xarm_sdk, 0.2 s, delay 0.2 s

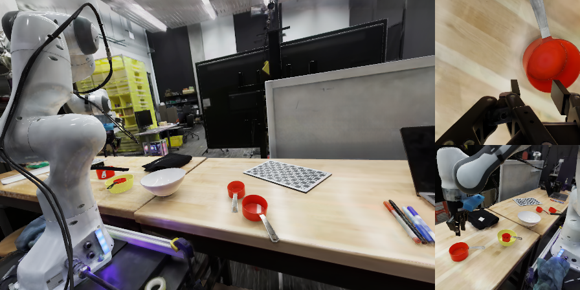R 442 392 121, -3 5 -100, -48 88 6, 42. Camera -275 -558 339, 90 38 -23, 36 -92 -13
arm.set_servo_cartesian([442.3, 391.7, 120.8, 176.7, -0.1, -151.4])
arm.set_gripper_position(401)

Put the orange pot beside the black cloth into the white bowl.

arm.set_servo_cartesian([435.8, 391.2, 74.8, 176.6, -0.1, -151.3])
arm.set_gripper_position(404)
